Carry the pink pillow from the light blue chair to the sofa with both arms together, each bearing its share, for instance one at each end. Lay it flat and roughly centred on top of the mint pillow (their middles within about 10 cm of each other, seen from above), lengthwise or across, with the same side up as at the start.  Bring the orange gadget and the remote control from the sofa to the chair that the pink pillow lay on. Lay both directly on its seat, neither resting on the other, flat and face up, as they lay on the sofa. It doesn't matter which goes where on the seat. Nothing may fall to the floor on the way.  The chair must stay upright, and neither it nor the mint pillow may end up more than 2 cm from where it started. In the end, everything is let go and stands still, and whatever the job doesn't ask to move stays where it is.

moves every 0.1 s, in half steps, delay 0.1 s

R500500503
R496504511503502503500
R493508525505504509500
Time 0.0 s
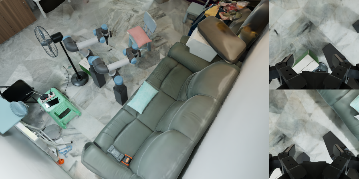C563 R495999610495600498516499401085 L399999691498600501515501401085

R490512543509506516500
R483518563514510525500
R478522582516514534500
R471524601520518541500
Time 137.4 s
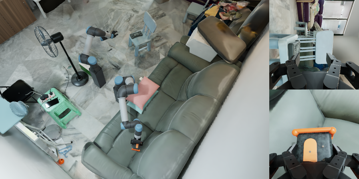C563 R505999336492582444401501516074 L424999814589500545500400500059

R618362731498448501490
R595388696498458501490
R595388730497452500490
R567420672497464500490
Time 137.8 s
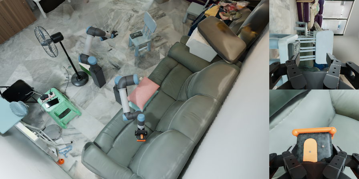C563 R519999362503582443400501495074 L424999814589500545500400500059

R568422698497460500490
R565428716497458500490
R560434726496456501490
R551446712496460501490
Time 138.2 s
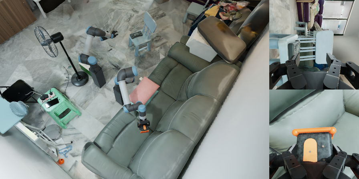C563 R526999383511582444402500481074 L424999814589500545500400500059

R537460669496468501490
R524474614497478500490
R515482569497488500490
R509488537499492498490
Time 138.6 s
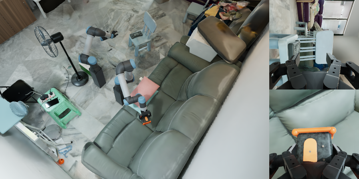C563 R531999404519581445405500467074 L424999814589500545500400500059

R504490520
R504492510
R502492506
R501494504
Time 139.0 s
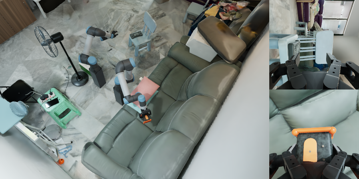C563 R531999407520581445406500465074 L424999814589500545500400500059

R501496502
hold
hold
hold
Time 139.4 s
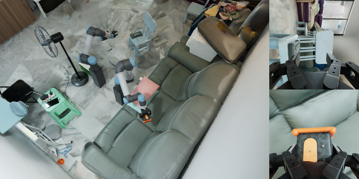C563 R532999408521581445406500465074 L424999814589500545500400500059

R509500508
R538500528500494500490
R577500565500484500490
R626500613500472500490
R672502666500458500490
R645502644500464500490
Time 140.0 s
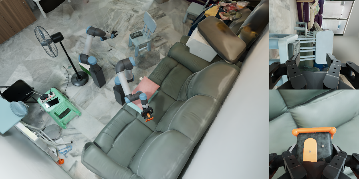C563 R540999414524581447409500459074 L424999814589500545500400500059

R669502690498456501490
R685502739498448501490
R650502701500456500490
R664502757500446500490
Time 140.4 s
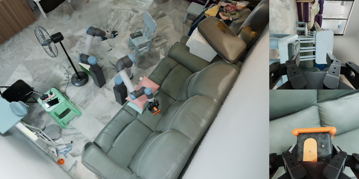C563 R561999436533581452418500443074 L424999814589500545500400500059

R618502697500460500490
R629502759500448500490
R593502702500460500490
R602504771500448500490
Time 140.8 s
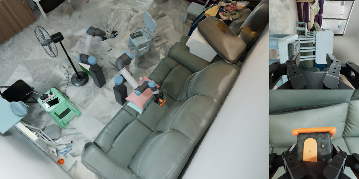C563 R580999467543581460432500426074 L424999814589500545500400500059

R575504713500460500490
R576504783500448500490
R553504721500460500490
R547504787500446500490
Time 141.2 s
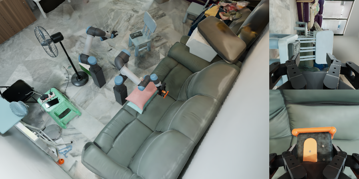C563 R589999493549581468446500416074 L424999814589500545500400500059

R528504722500460500490
R516504782498448501490
R507504719498460501490
R490506773498450501490
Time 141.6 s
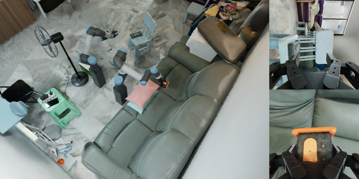C563 R593999527555581480466500406074 L424999814589500545500400500059

R486504707500460500490
R466506754500452500490
R443506779500446500490
R446506729500456500490
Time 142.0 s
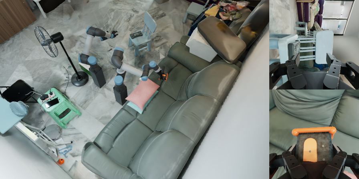C563 R592999552558581489481500402074 L424999814589500545500400500059

R429506742500452500490
R417506731500452500490
R409506722500454500490
R412506695500458500490
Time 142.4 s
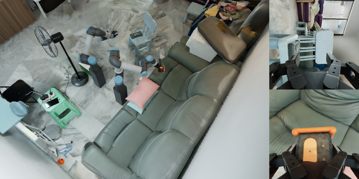C563 R584999582559581501502500400074 L424999814589500545500400500059

R427506648500468500490
R450504596500480500490
R470502555500488500490
R484502527500494500490
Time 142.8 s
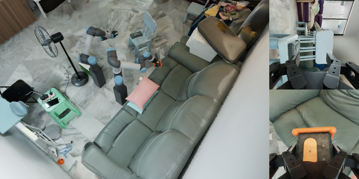C563 R575999602558581509516500401074 L424999814589500545500400500059

R492502512
R497502505
hold
hold
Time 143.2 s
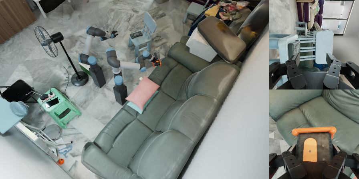C563 R574999604558581510518500402074 L424999814589500545500400500059

hold
R505500506
R516500528500496503490
R535500565500488503490
R557502612498480501490
R574508666500472500490
